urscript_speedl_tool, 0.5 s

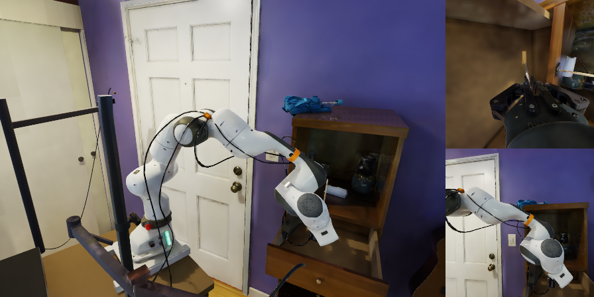R 389 605 822, 41 67 62, 39 -74 55, 12. Camera 184, 0 31 95, 100 0 0

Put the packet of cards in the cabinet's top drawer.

speedl(in_tool([-0.001, -0.034, 0.022, 0.31, 0.00, 0.00]), a=5)
rq_move(154)
